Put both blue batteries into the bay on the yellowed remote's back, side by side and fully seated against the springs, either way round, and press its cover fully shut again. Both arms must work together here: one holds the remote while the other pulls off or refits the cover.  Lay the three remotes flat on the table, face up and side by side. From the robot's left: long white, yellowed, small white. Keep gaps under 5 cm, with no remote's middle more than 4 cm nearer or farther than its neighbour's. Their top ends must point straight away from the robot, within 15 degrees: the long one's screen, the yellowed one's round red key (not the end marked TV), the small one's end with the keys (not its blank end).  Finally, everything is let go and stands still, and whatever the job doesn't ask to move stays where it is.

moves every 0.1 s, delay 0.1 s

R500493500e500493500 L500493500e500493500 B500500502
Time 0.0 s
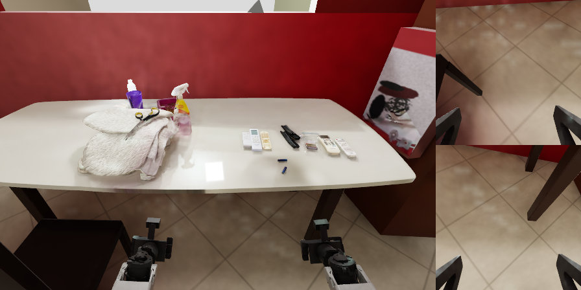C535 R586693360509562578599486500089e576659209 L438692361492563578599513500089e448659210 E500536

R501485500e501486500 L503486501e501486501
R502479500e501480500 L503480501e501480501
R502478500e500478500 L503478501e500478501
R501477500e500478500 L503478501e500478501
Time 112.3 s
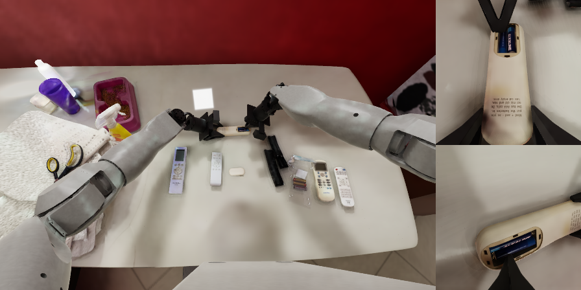C565 R524697366457590499410457505000e607601289 L501701362582557508507504400044e419624266 E500564

R494499499 L501501499
R494500499
R493500499
R493500499
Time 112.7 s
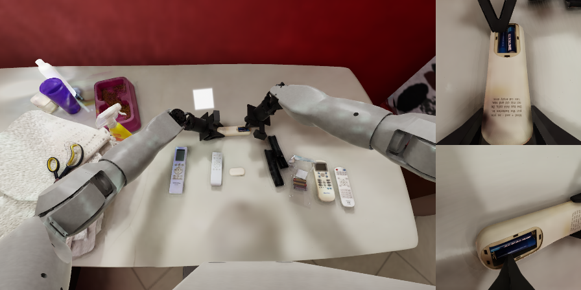C565 R525697366458591499409458505000e608600289 L501701362582557508507505400044e419624266 E500564

R493500499
R493500499
R493500499
R493500499
R493500499
R494491499
R496482499
R494464496499503503540
R485449493497505506540
R474457486495509507533
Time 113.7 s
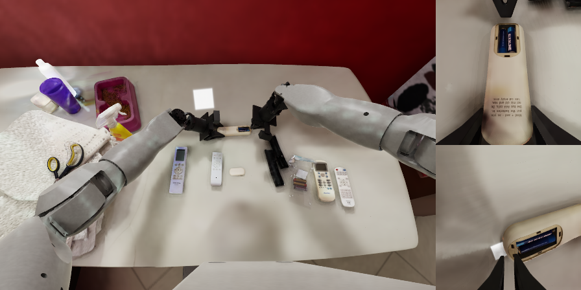C565 R532695364464593499407465510020e612599288 L501701362582557508506505400044e419624266 E500564

R470473482494514507512
R468489473492515507500
R472499466491515506500
R474500467491515505500
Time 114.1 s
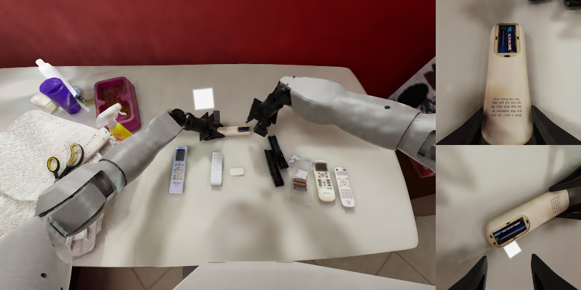C565 R528685360463593501412465531041e618596285 L501701362582557508506505400044e419624266 E500564

R474496471492516506500
R472491476493516506500
R472492476492516506500
R473493475492516506500
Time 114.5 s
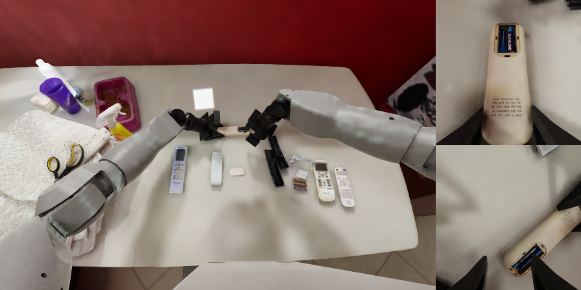C565 R526687350464593499422471556041e621600281 L501701362582557508506505400044e419624266 E500564

R473495473492516506500
R475495473492515505500
R475495474493516505500
R474493476493516505500e499514486
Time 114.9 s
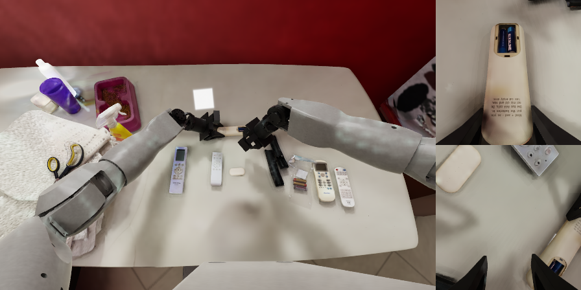C565 R524688340464593497438479576041e623603276 L501701362582557508506505400044e419624266 E500564

R474494475493516505500
R474496474493516505500
R475495474493516505500
R476495475493517504500
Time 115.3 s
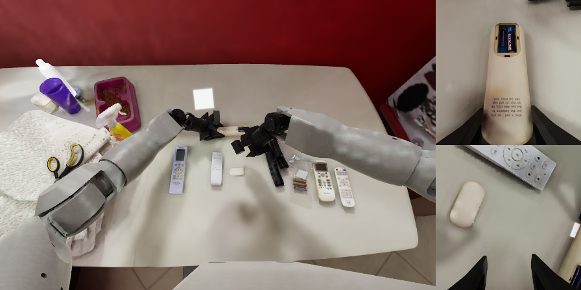C565 R521689332464593496459487590041e624608271 L501701362582557508506505400044e419624266 E500564

R477494476493517504500
R477494477493516504500
R478495477494515504500
R480495484497510504500
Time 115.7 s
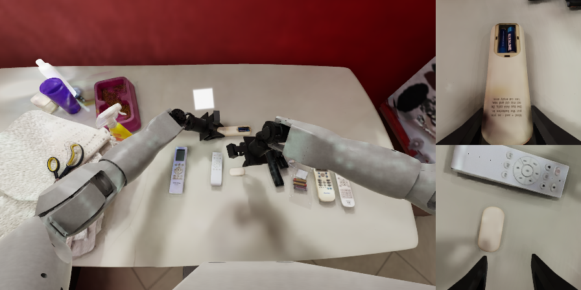C565 R518690323463593495482498598041e624612266 L501701362582557508506505400044e419624266 E500564

R481498489498506504500
R481500494499506504500
R480500496499505504500
R480500494499504504500
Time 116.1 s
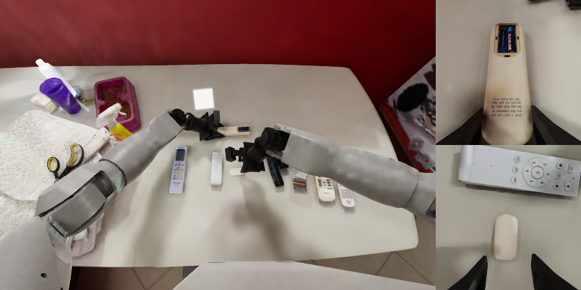C565 R517692319463593495491502600041e624615262 L501701362582557508506505400044e419624266 E500564

R482498496500504504500
R483498497501502504500
R484499499501501504500
R484499501501501504500
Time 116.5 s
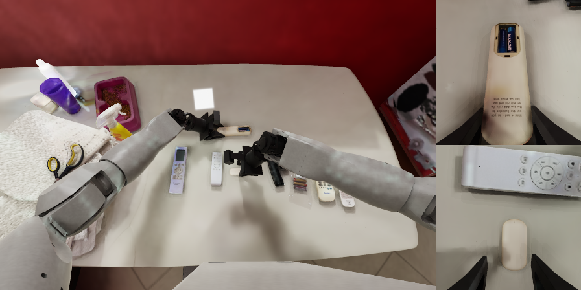C565 R516695316463593494495505600041e623617260 L501701362582557508506505400044e419624266 E500564

R484498501502501504500
R483495501502500504500
R484492501501500504500
R484491502501500504500
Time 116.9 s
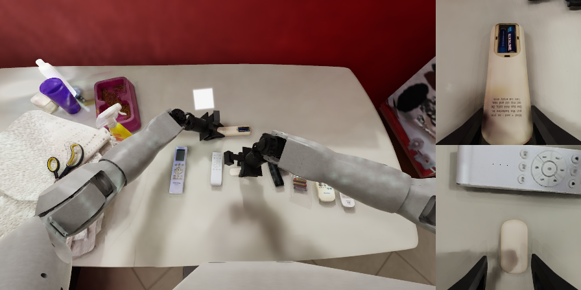C565 R516697316463593494496505600041e622618260 L501701362582557508506505400044e419624266 E500564

R484491502502500504500
R484490503502501504500
R488493501501500503500
R493495501
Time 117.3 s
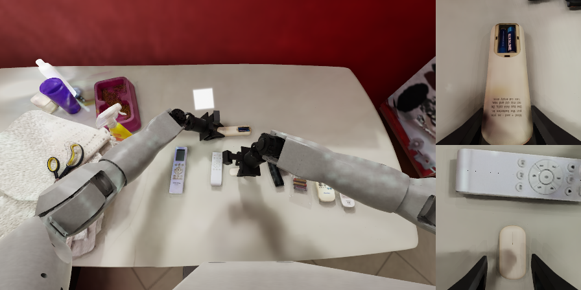C565 R514696317461592495496504600041e622618260 L501701362582557508506505400044e419624266 E500564

R497497501
R498498500
hold
hold
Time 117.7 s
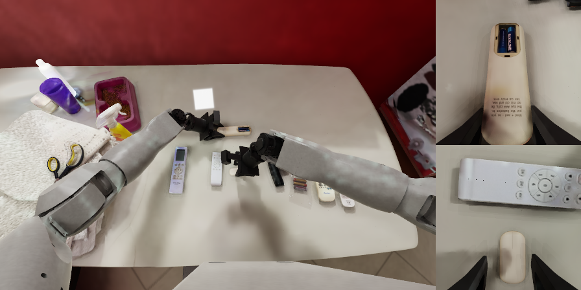C565 R513695316460592495495503600041e621618260 L501701362582557508506505400044e419624266 E500564

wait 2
R502505502500501499500
R504510503
R503509501500500499500
R503510500
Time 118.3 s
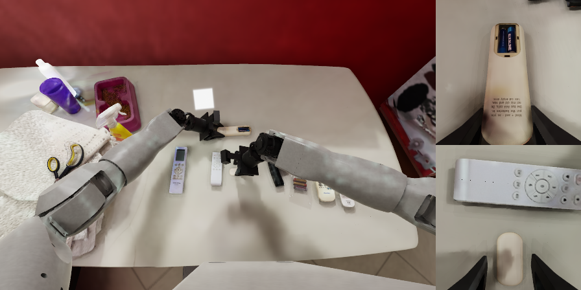C565 R513696317460592496496503600041e621619260 L501701362582557508506505400044e419624266 E500564

R502509499
R501510499
R501507498
R501507498
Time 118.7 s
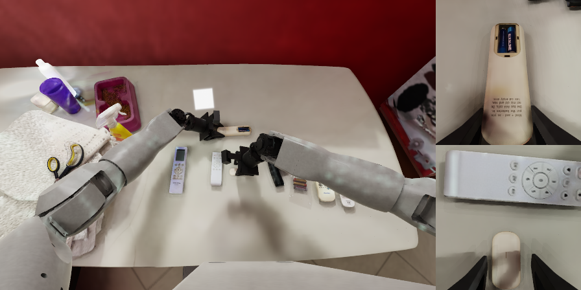C565 R513699318460592496496503600041e620619260 L501701362582557508506505400044e419624266 E500564

R501508499
R501508498
R501506498
R501503498500500499477
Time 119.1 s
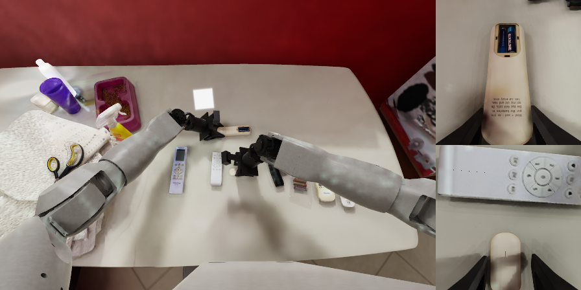C565 R513701318460592496496503600041e619620260 L501701362582557508506505400044e419624266 E500564

R501502499500500499477
R501502499500500499489
R501502499500500500491
R501501499500500500491
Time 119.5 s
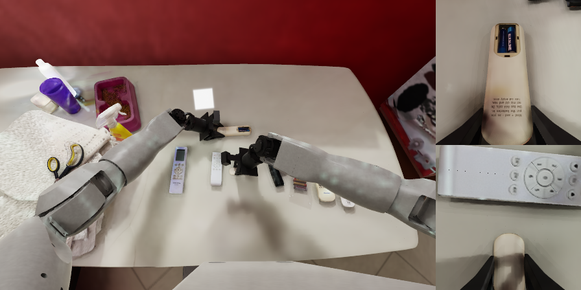C565 R513701318460592496496503600028e619620260 L501701362582557508506505400044e419624266 E500564

R502502499500500499491
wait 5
R502478503
R504456506
R504456520500500502490
R503465539502500504490
R503477539502500503490
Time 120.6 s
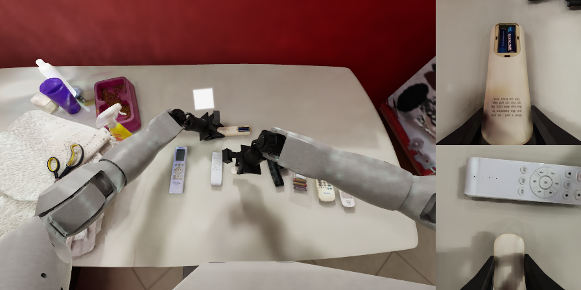C565 R515692319461592494495505600028e622617262 L501701362582557508506505400044e419624266 E500564

R502485534
R502490535501500503490
R501490536501500504490
R503491535500499504490
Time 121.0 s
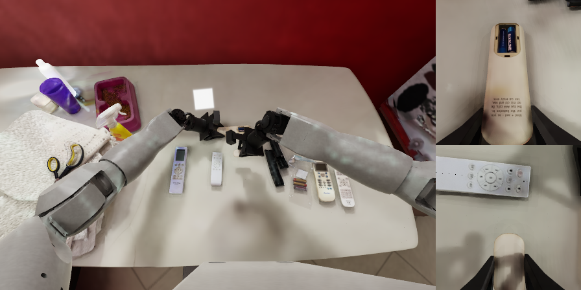C565 R517689333459591495495503600028e620614268 L501701362582557508506505400044e419624266 E500564

R504489540501500503490
R502487540502500503490
R501487538501500504490
R501489538501500504490
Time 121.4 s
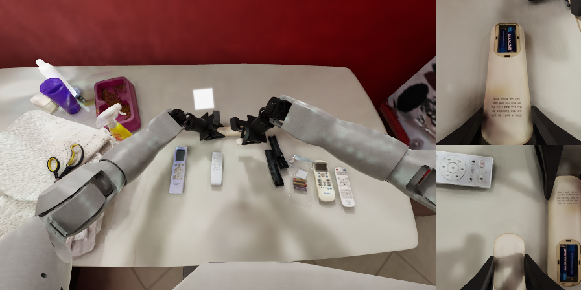C565 R519688346456590495494502600028e616612273 L501701362582557508506505400044e419624266 E500564

R502490536501500503490
R501493532501499503490
R499495527501499503490e484501510
R498497522500500503490e485502507
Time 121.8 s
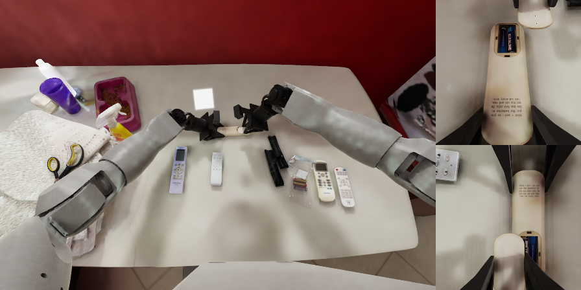C565 R522688358454589495493501600028e612611278 L501701362582557508506505400044e419624266 E500564

R496497512
R496501503
R497504499
R496504499
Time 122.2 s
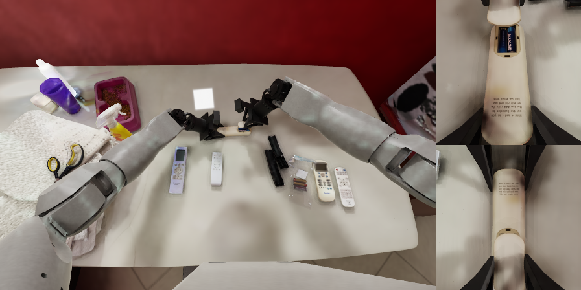C565 R522688363453588496493500600028e608611280 L501701362582557508506505400044e419624266 E500564

R497505499
R497501499
R496500500
R497501502
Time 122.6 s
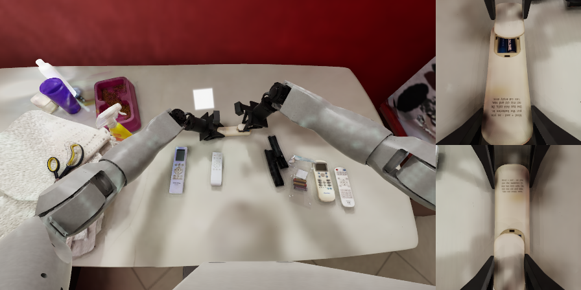C565 R522691362452588496493501600028e607613279 L501701362582557508506505400044e419624266 E500564

R497502502
R496501501
R496499501
R496496502
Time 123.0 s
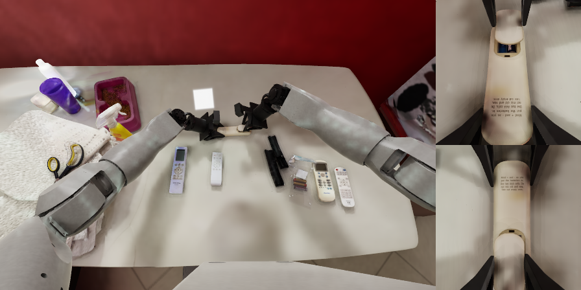C565 R522693362452588496493501600028e606613279 L501701362582557508506505400044e419624266 E500564

R497495502
R497495502
R497495502
R498496501
R498497501
R499498501
R499498501
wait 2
R499500501
R499501503
R499501502
hold
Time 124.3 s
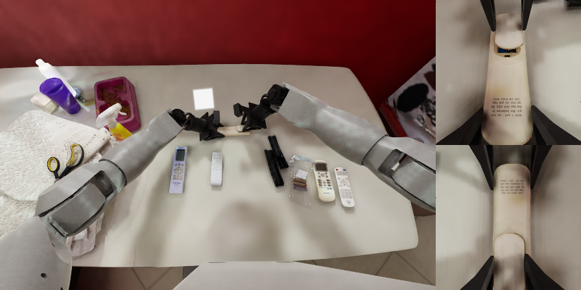C565 R521694362452587495492501600028e605613279 L501701362582557508506505400044e419624266 E500564

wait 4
R500500501
R500499503
R500503501
R499505499
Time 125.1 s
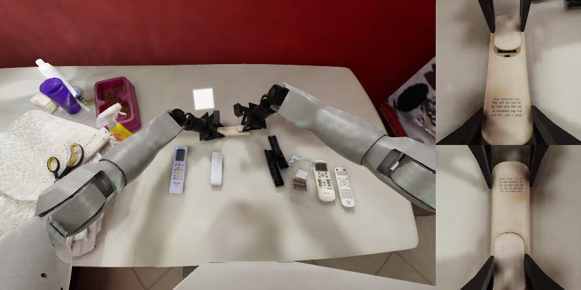C565 R521694363452587495493501600028e605614279 L501701362582557508506505400044e419624266 E500564

R499506497
R499505498
R499506499
R500508500
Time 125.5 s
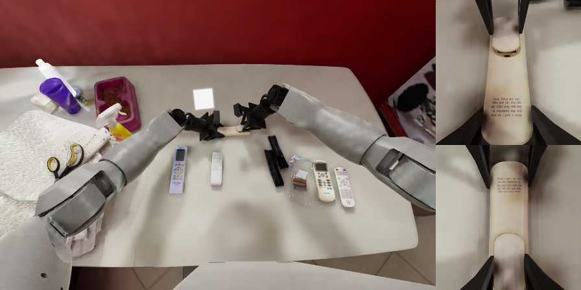C565 R521695363451587495493501600028e604614279 L501701362582557508506505400044e419624266 E500564

R499507500
R498504500
R499503500
R498503500
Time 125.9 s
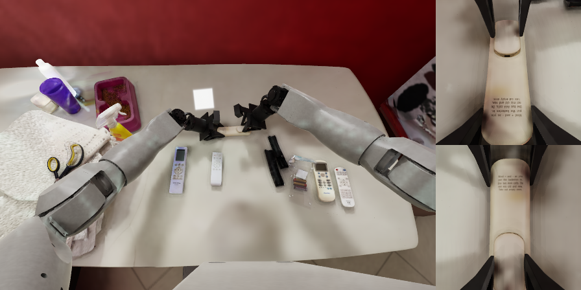C565 R521696363451587495492502600028e604614279 L501701362582557508506505400044e419624266 E500564

R498503501
R498503501
R498502500
hold
hold
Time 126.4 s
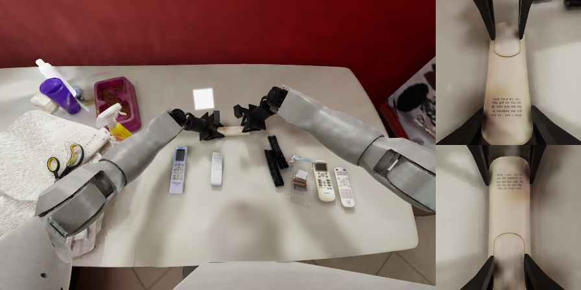C565 R521697363451587495493501600028e603614279 L501701362582557508506505400044e419624266 E500564

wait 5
R500499500500500500514
R500500500500500500509
R500499500500500500505
R501498498
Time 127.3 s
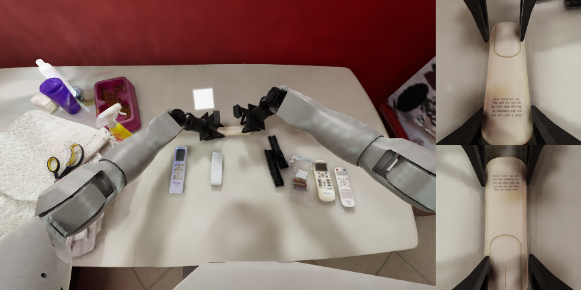C565 R521697364451587497493499600036e603615279 L501701362582557508506505400044e419624266 E500564

R502499498
R502499500
R504493502
R506487505501500500500
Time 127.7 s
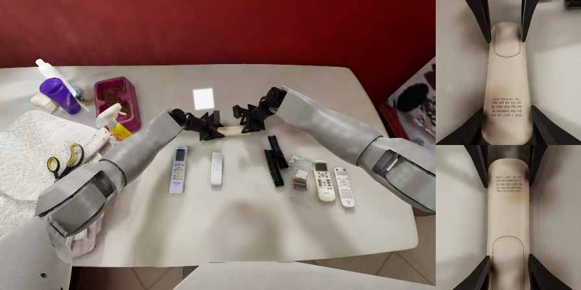C565 R520697363451587496493500600036e603614279 L501701362582557508506505400044e419624266 E500564

R506487503503500501500
R505490500503500501500
R502495500502500500477
R499500500501500500477
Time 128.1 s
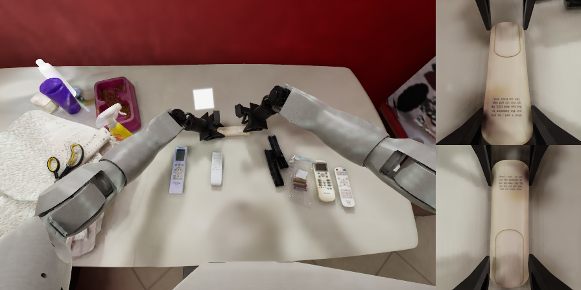C565 R522694363451587498492498600030e606614278 L501701362582557508506505400044e419624266 E500564

R499501501500501500489
R499501500
R499504499
R499507499
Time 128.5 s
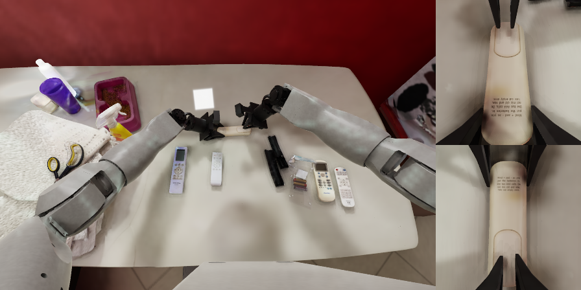C565 R522694363451587498492497600011e606614278 L501701362582557508506505400044e419624266 E500564

R499509499
R499509499
R499505499
hold
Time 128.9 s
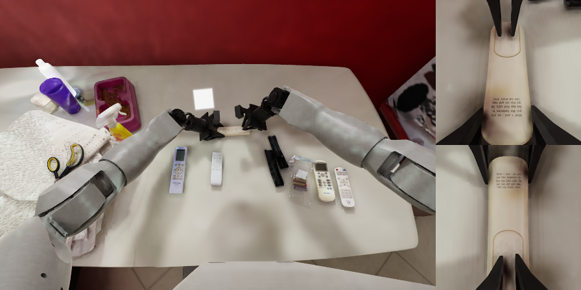C565 R522696363450587498493498600011e605614278 L501701362582557508506505400044e419624266 E500564

R503490502500500500539
R506478503500500500539
R508473502500499500524
R509474504501500500505
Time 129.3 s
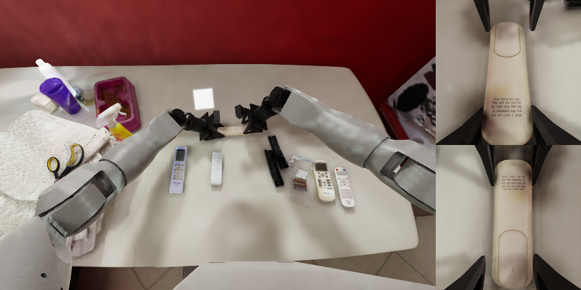C565 R522694362451587497492499600047e607614278 L501701362582557508506505400044e419624266 E500564

R506482505
R502491504
R501497501
hold
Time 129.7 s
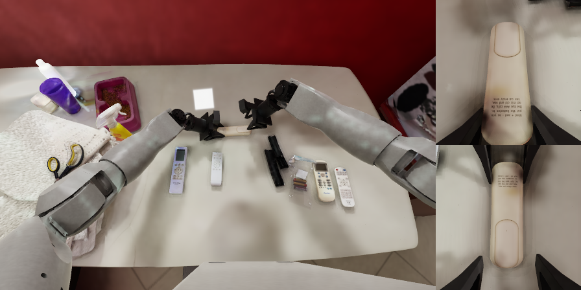C565 R525688364450587499492497600049e611611278 L501701362582557508506505400044e419624266 E500564

hold
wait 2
R513494499498502503527
R527489498496503507527
R539488499496504508515
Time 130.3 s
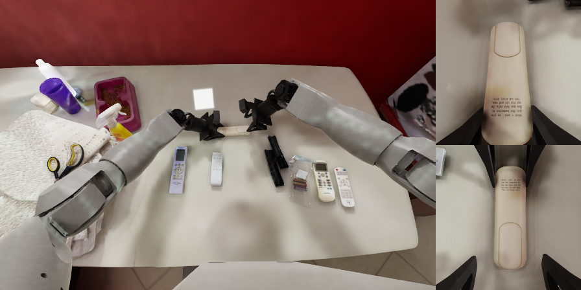C565 R524687363449586497492499600061e611611278 L501701362582557508506505400044e419624266 E500564

R546491501496505507500 L499488498
R542492497494504508500 L498474498499500499490
R538490498495504509500 L499464498
R523495498497503505500 L498469503500500496490
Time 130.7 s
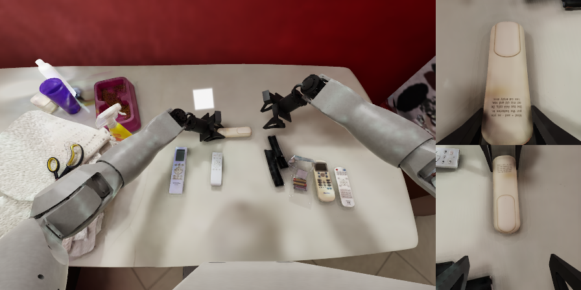C565 R540679363437577494498506600075e621609272 L501699359580559506506503400044e417623265 E500564

R520491496496504507500 L504465502498498489490
R520482493493505513500 L510459498495495483490
R514480489492506516500 L513459491493495480490
R509482487492507514500 L513465486493496481490
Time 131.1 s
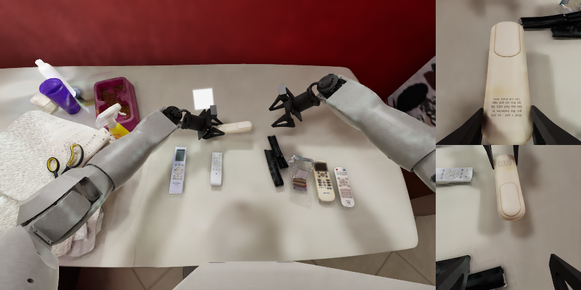C565 R546674362427568492501512599075e625608269 L501690359585551508510497401044e412623262 E500564

R500484484491507514500 L510468487493496481490
R493484482491506515500e504512479 L509466489493495481490
R491484482492505516500e502514478 L509464491494495481490
R492486481491506516500 L510463491494495481490
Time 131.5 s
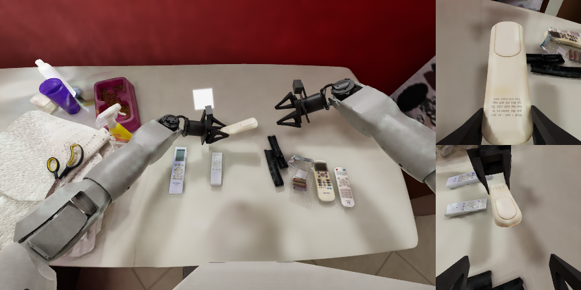C565 R547663358412547494508526596075e629611261 L505681351595529509515480403044e411627254 E500564

R493486482491506515500 L509464490494495481490e503512478
R493485483491506515500 L509464489494495480490e505513476
R495484485491506515500 L512465489493494480490
R495483485491506515500 L516464488493495480490
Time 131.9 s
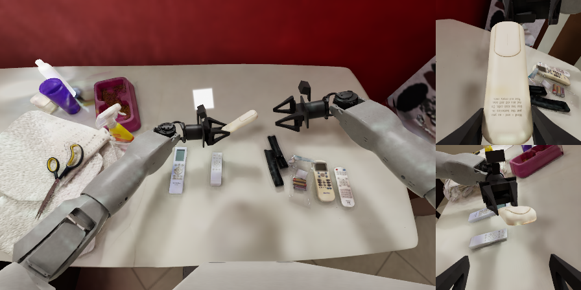C565 R544656352404527496508538592075e630615254 L505672348598511515518468407044e410631246 E500564

R494484484492506514500 L516462488494495480490
R494485483491506514500 L511462490494495480490
R493484483491506515500 L507462492494494481490
R493484484491507515500 L506463492494494481490
